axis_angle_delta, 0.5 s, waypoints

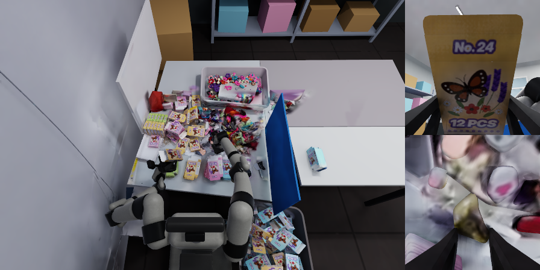R 542 -127 13, 12 5 -99, 40 -92 0, 32. L 376 134 289, 20 -57 80, -94 -35 -1, 64. Camera -86 -30 1300, 50 1 -86, 1 -100 -1

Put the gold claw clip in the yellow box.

right position: 0.1 -0.1 1.1; rotation: -0.31 0.34 0.89 5.0; gripper: 4.6
left position: 0.0 0.0 0.0; rotation: 0.11 0.13 0.99 0.1; gripper: 5.3
